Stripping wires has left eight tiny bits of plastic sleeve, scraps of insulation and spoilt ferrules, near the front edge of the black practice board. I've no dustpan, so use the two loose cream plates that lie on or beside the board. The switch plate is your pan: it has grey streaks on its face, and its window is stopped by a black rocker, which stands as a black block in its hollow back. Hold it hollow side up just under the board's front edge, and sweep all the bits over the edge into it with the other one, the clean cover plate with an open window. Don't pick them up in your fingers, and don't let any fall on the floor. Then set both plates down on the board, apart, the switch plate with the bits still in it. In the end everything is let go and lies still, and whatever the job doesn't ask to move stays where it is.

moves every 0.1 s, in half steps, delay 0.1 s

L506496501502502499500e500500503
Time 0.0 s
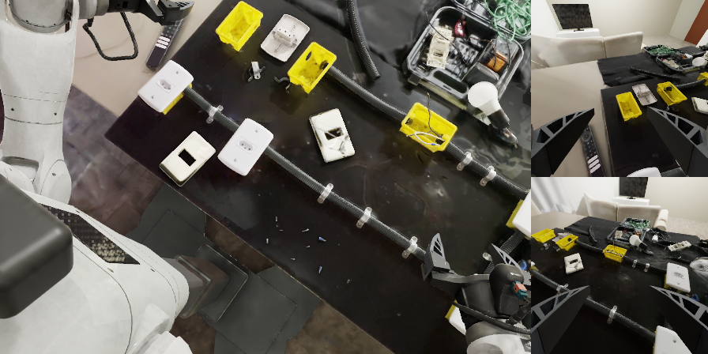C576 R584661261516559579598499480089e527593154 L456658386565557550562499421090e398653283

L523486501506506498500e494498509
L546472499510514497500e489496518
L570460494515520497500e484494529
L588452488519524496500e480490537
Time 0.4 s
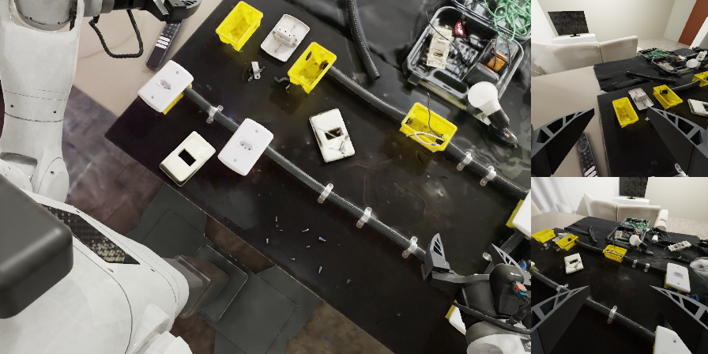C576 R584661261516559579598499480089e527593154 L463654386569553549556502417090e396653285

L604448476521530492500e475486543
L610448464520532490500e471482548
L609456453517532493500e469478552
L608464438514534492500e468474555
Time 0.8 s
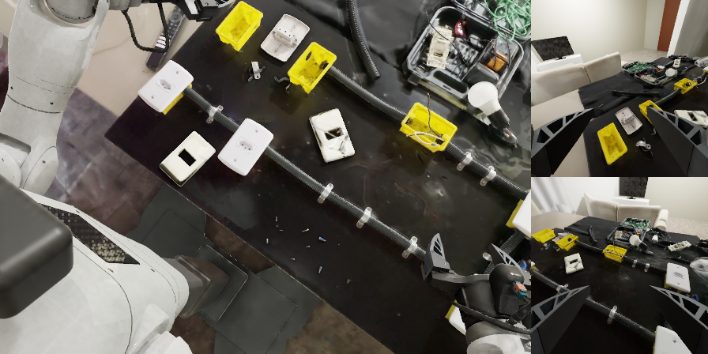C576 R584661261516559579598499480089e527593154 L484644380582542540539511409090e391650294

L601476431510532490500e466470555
L587494426503528490500e463466554
L572512425495524494500e462462553
L554528428490518497500e462458550
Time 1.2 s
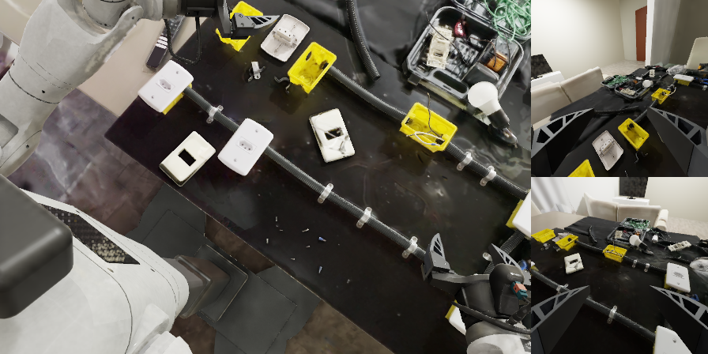C576 R584661261516559579598499480089e527593154 L504639365591533523520512403090e384644304

L537542438487514499500e464456546
L519558449484508505500e465456540
L504566465481500509500e467456536
L491570474481496509500e468458531
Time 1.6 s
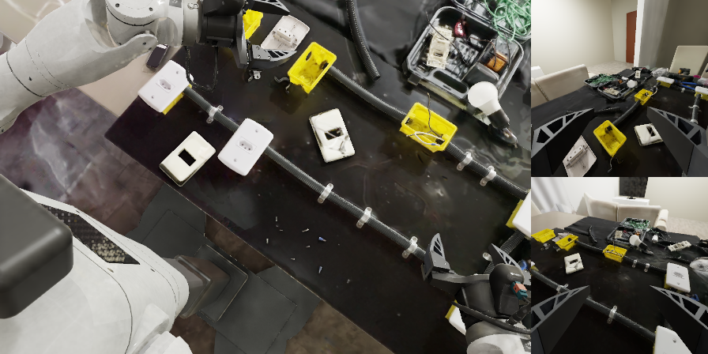C576 R584661261516559579598499480089e527593154 L511648353593535513513501401090e377636312

L479570485483494510500e472460526
L472568493484492512500e475466520
L474556499485492511500e482472516
L478542501489492508500e487478512
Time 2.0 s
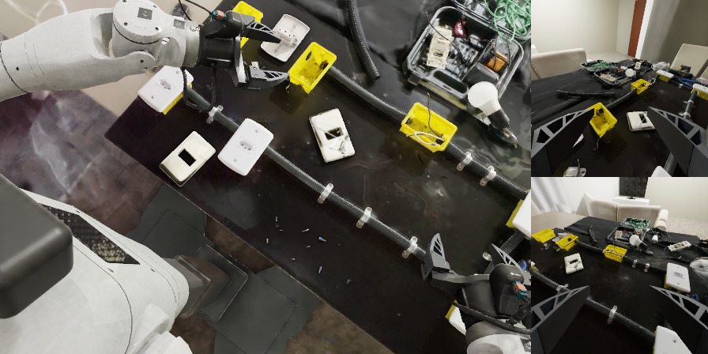C576 R584661261516559579598499480089e527593154 L507662350590542512518489402090e372629317

L485524503495494504500e490486507
L494510502e495494504
hold
hold
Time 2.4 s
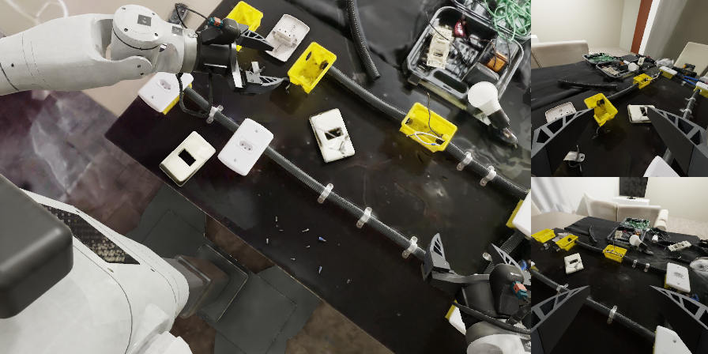C576 R584661261516559579598499480089e527593154 L505666350588545513521486403090e370626318

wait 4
R485514521496496501500
R471528541490490500500
R456532555488486501500
R457534556487486499500
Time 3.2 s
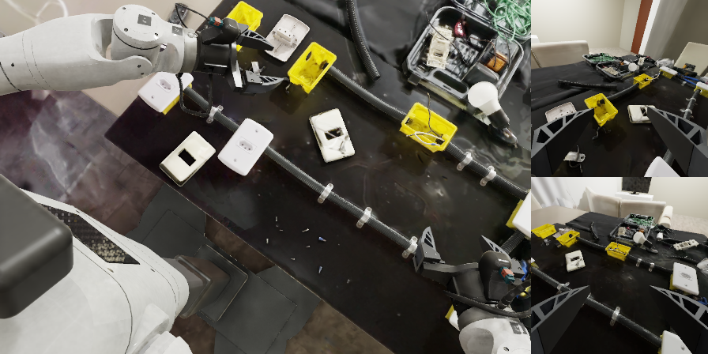C576 R581665266514563577599498484089e531593156 L505666350588545513522486403090e370626318

R457534556487486499500
R468522538493490500500
R468522538493490500500
R466532545490490500500
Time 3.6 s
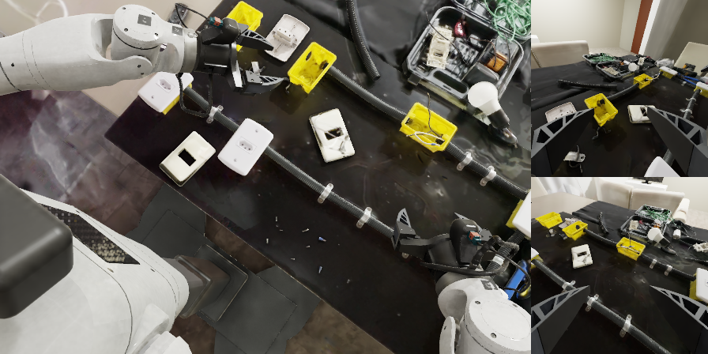C576 R574670275508568573600497492089e540591164 L505666350589545513522486403090e370626318

R457536553487486499500
R472524533490490500500
R473524534492492499500
R470532544490492500500
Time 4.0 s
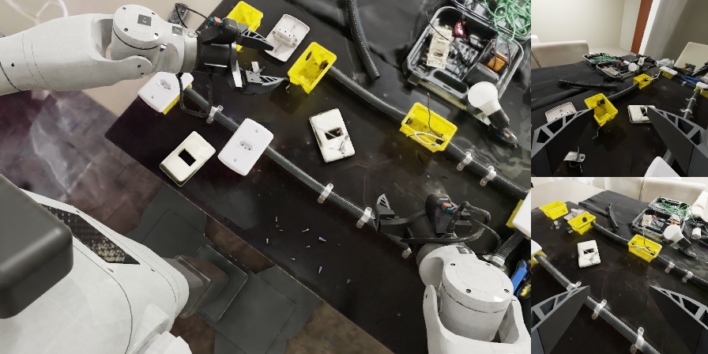C576 R567676283504573568600497499089e549588174 L505666350589545513522486403090e370626318

R457536553488486501500
R473524534490490500500
R473526534490490500500
R469534542489490498500
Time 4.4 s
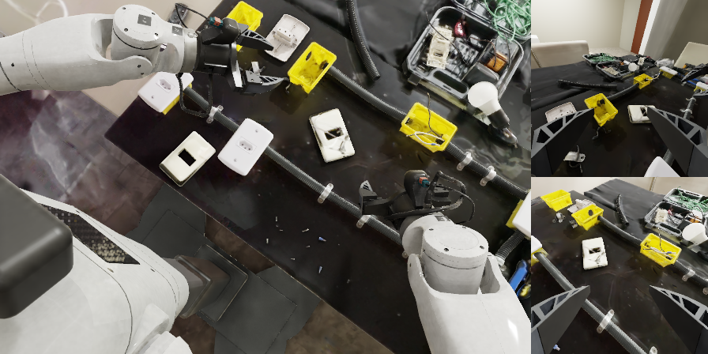C576 R561681292499577563600497505089e557585187 L505666350589545513522486403090e370626318

R459536552489486498500
R472522536492490499500
R474522536492492499500
R470530544490490500500
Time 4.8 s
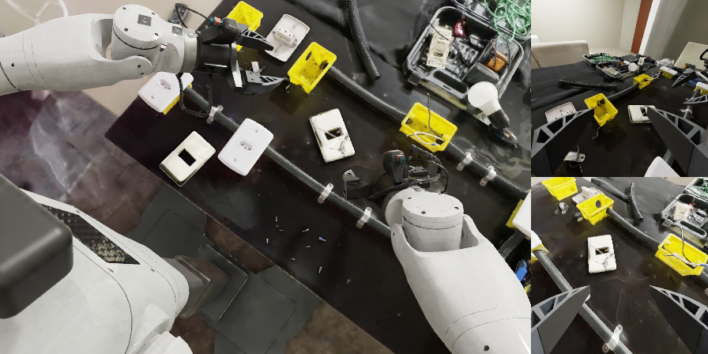C576 R555687300495582558599497512089e561584202 L505666350589545513522486403090e370626318

R460534554487486499500
R474524536492492499500
R474522536493492500500
R474526536490492500500
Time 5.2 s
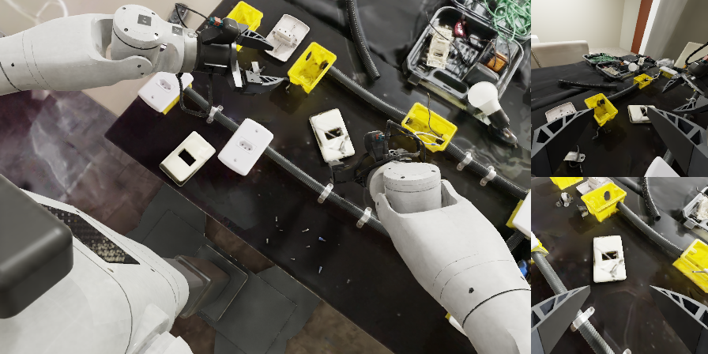C576 R549693308492585551598498519089e562585217 L505666350589545513522486403090e370626318

R471524541492490499500
R475520533494492499500
R482516526496494501500
R485512521496496501500
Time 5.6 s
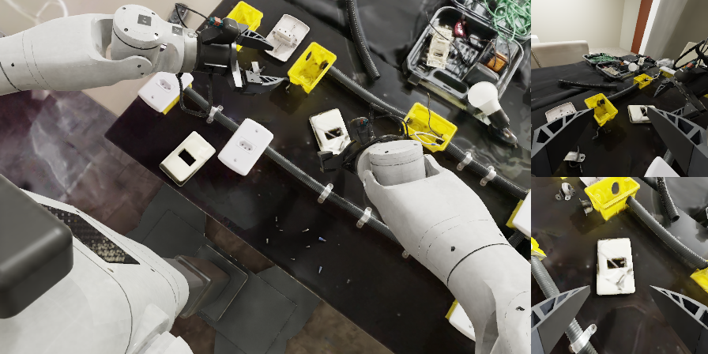C576 R544697315489588546597499524089e561587227 L505666350589545513522486403090e370626318

R489510515496496501500
R489510513
R494508512497498500500
R493506510
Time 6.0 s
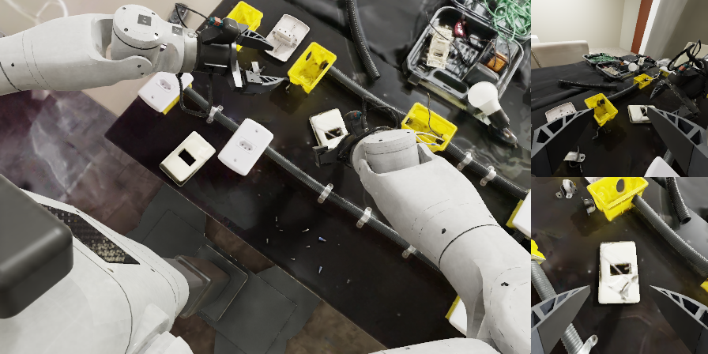C576 R542699318488589544596500527089e560588232 L505666350589545513522486403090e370626318

R493504510497498500500
R493506508
R494506509
R496504505
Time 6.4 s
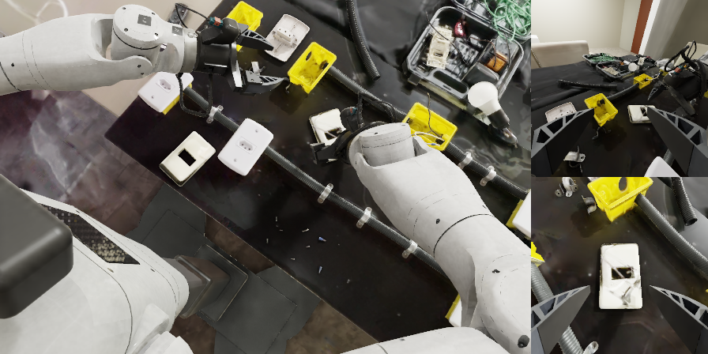C576 R541700319488590542596500528089e559589235 L505666350589545513522486403090e370626318

hold
hold
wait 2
R502508496500498500500
R505514494
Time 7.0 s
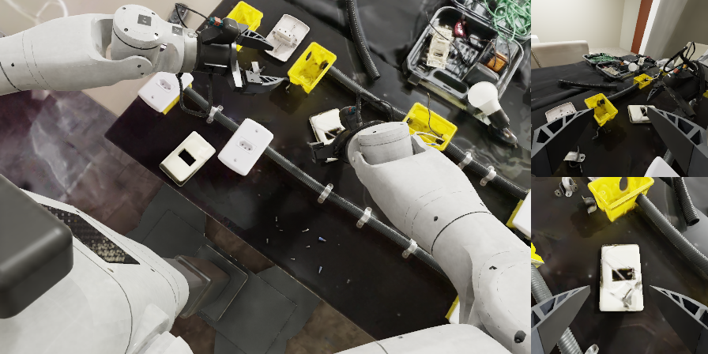C576 R540701320488590542596500528089e559589235 L505666350589545513522486403090e370626318

R506516491
R504514492
R504508495
R502508496
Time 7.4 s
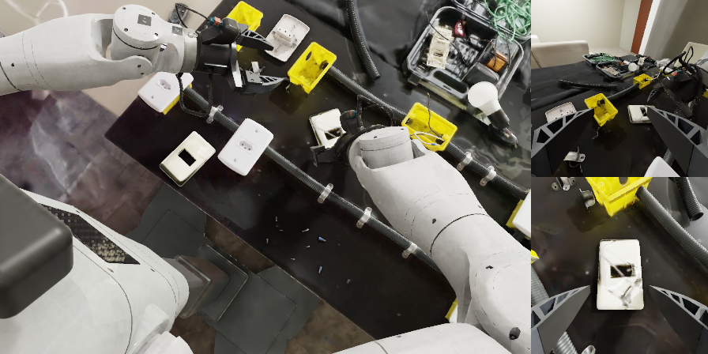C576 R541703319487590542596500528089e559590236 L505666350589545513522486403090e370626318

R500510500
R499514498
R500512500
R502508499
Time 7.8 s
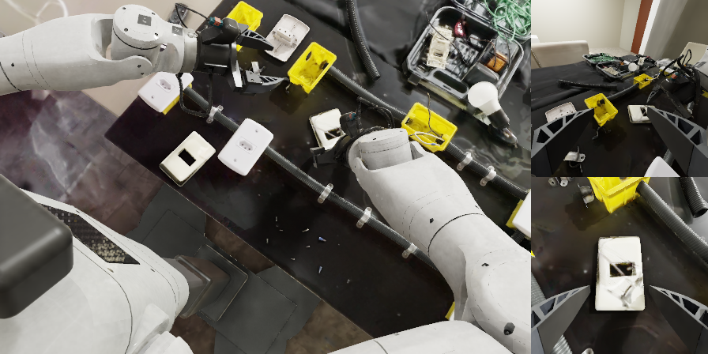C576 R541705319487590542596500528089e559591236 L505666350589545513522486403090e370626318

hold
hold
hold
hold
R499502498500498500489 L506502495490500497500
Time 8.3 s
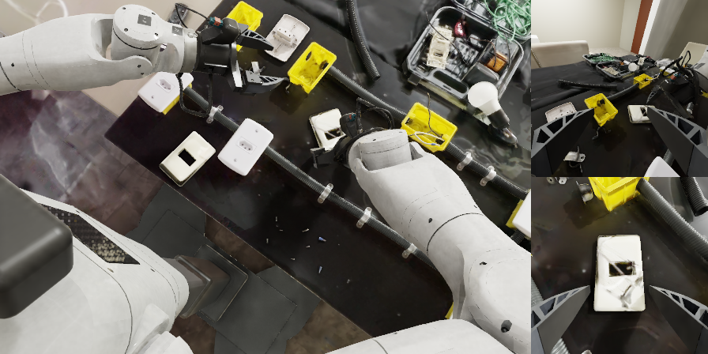C576 R542706319487590542596500528089e559592236 L505666350589545513522486403090e370627318

R499504498500498500489 L513504491480498493500
R500504500500500500471 L517502490475496489500
R500502500500500500476 L518504487473494487500
R498478501501506512484 L519508486472494488500
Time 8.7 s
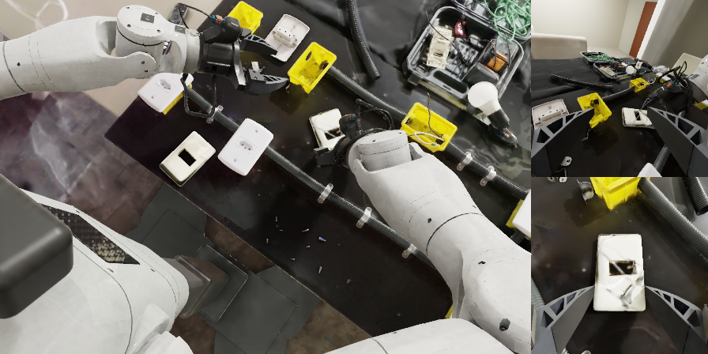C576 R542706318487590542596500529072e559592236 L507666349591541509522472407090e372629317

R497456500500510524485 L520508483471494487500
R501450502504514532485 L519506486471494487500
R501460502505516534490 L518510484471496487500
R500470497505516534490 L519508486471496487500
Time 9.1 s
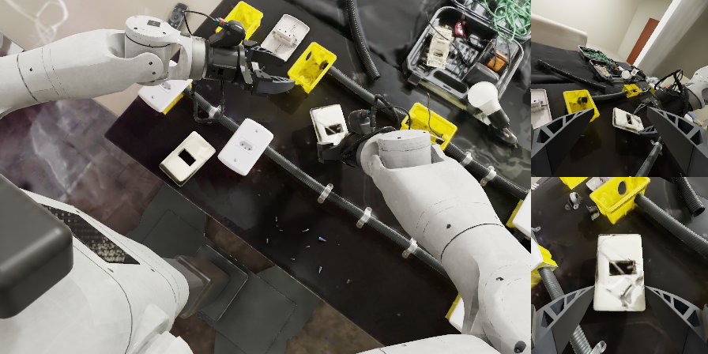C576 R540699318474586544596518523072e560590232 L511667346594534505522451416090e375633314

R498472497503516535490 L519508486472494488500
R498474497503516535490 L519506486472494488500
R499474498503516535490 L518506484471496487500
R499476496503516535490 L518508484471494487500
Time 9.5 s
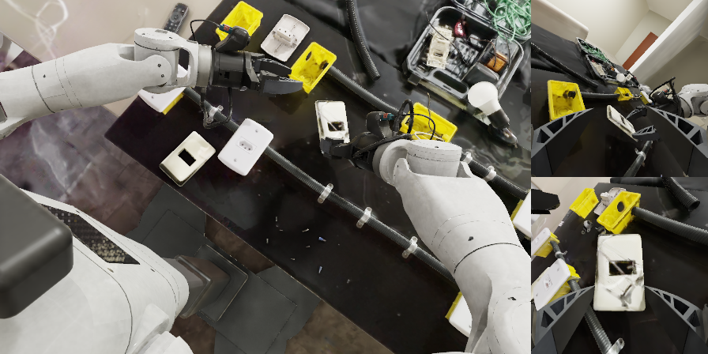C576 R538693318458576550590542513072e561592227 L515668344596526502520433428090e379638311

R499476496503518535490 L519508486471494487500
R499476496503518535490 L520508483471496487500
R498474497503516535490 L519506486471494487500
R498476497503516535490 L519506486471494487500
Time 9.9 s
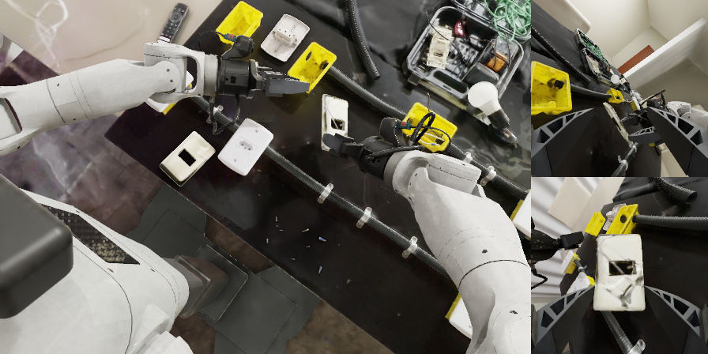C576 R536688317446562557577563505072e561595223 L519670341598518501515419444090e383642307

R498476497503516535490 L518508484471494487500
R496476495503516535490 L519508486471494487500
R498476497503516535490 L519508486471496487500
R498476494503516535490 L521506485471496487500
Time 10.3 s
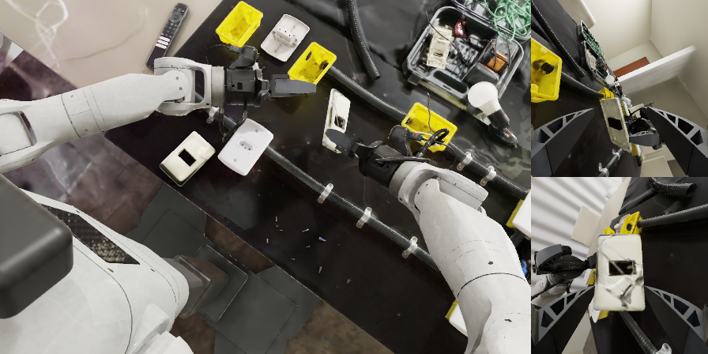C576 R535683317439545565559581499072e561598221 L522671338600509502509408463090e387646303

R498476494503516535490 L521506485472494488500
R496476495504514536490 L524506482471494487500
R496476495503514535490 L524506485471496487500
R498488497501510519490 L515504489482498493500
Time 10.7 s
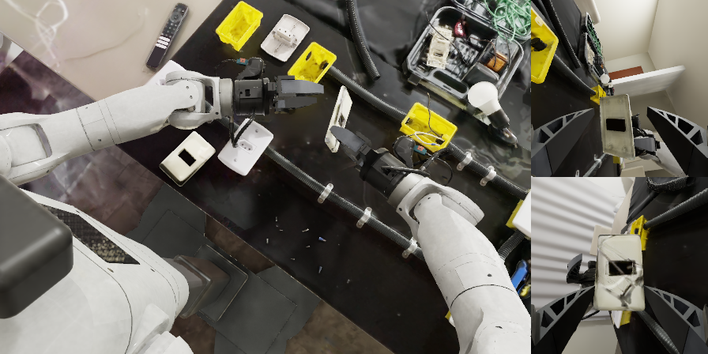C576 R534678316436527572536593496072e560602218 L527672336600501505501402482090e392649298

R498488497502508516490 L513502491486498495500
R497484500501508519490 L514502492485496493500
R498488497501506519490 L515504489485498493500
R499488498503506515490 L511502492486498495500
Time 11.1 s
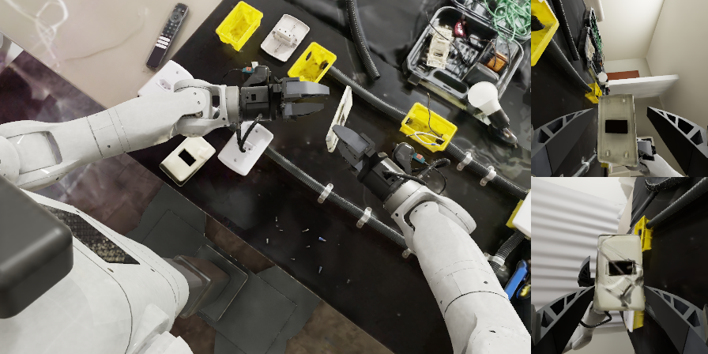C576 R533675315438518576523597496072e559604217 L530672334600497507497400493090e396650296

R500494500501504509490 L506500495492498496500
R498490501501504509490 L506500495492498496500
R497486500502506513490 L508504494490498497500
R496488498501506514490 L510502493489498495500
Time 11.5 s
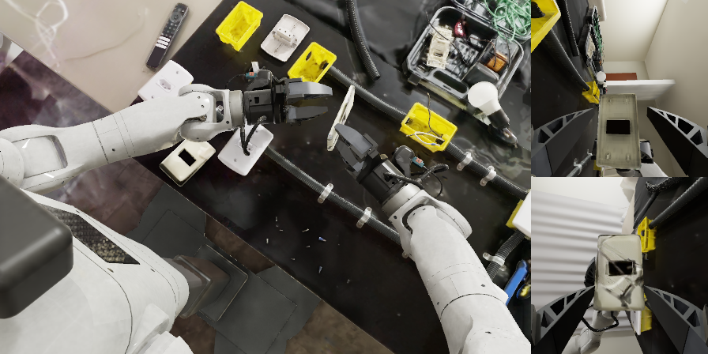C576 R533673315439512579515599496072e559605216 L531672333599494509495400499090e398651294

R498490497499504513490 L508502494492498496500
R499492498500502507490 L505502496
hold
hold
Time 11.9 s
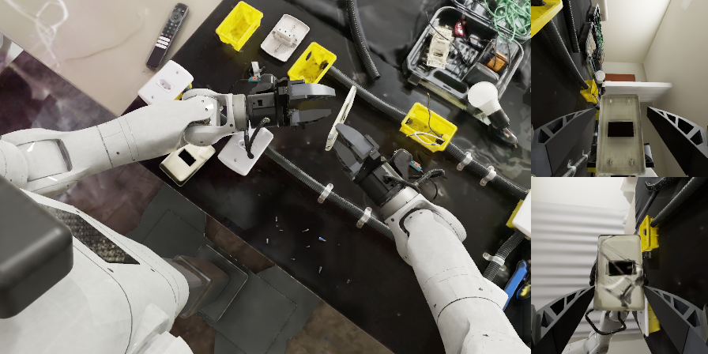C576 R532672315441508580508600496072e559606216 L533673333599493510493400503090e399652293

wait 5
L508500494
L517498490
L521498487
L520496490
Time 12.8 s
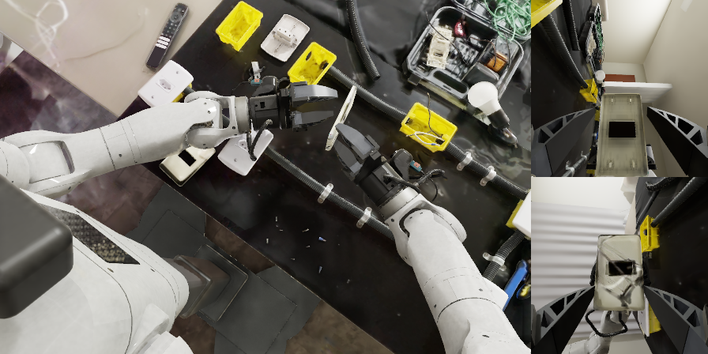C576 R533672315441508580508600496072e559606215 L535673332599493510492400504090e401652292

L514496495
L512496496
L512498493
L514498492
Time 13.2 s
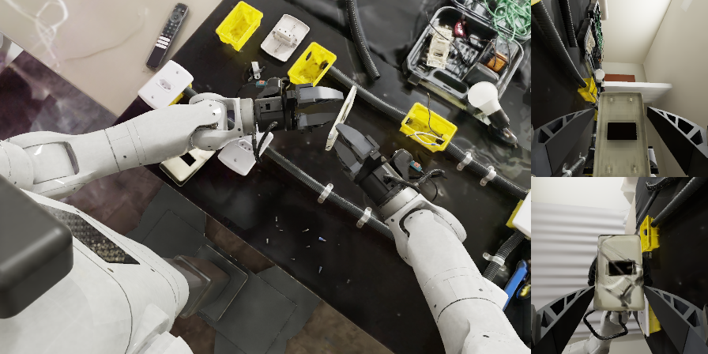C576 R533672315441508580508600496072e559606215 L537672331599493511492400504090e403652292

L514498492
L512496496
L508496497500502500491
L502498499500502500491
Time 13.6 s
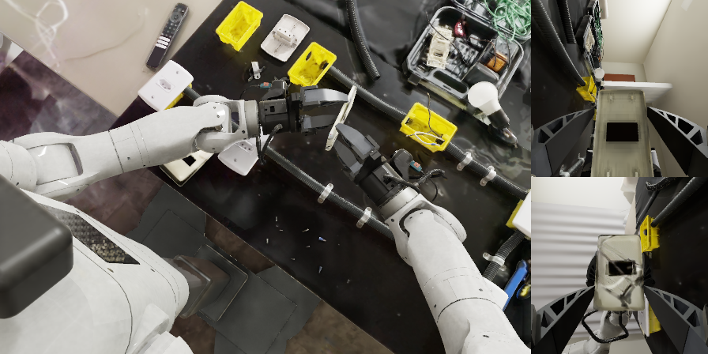C576 R533672315441508580508600496072e559606215 L539672329599493510492400504088e404652291

L502500499500502500494
hold
hold
hold
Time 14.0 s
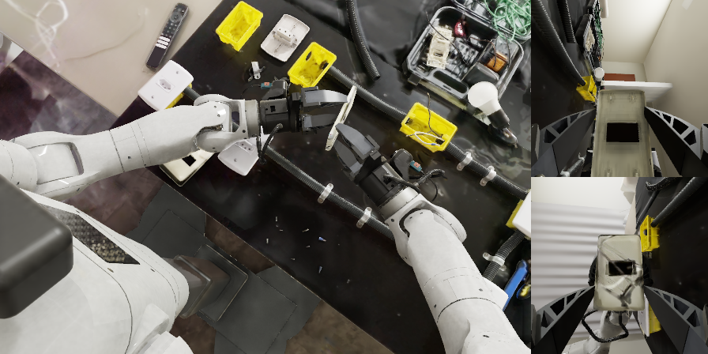C576 R533672315441508580508600496072e559606215 L539672329599493510492400504081e404652292

L500498500500500500475
L500498500500500500475
L500500500500500500484
L500500500500500500484
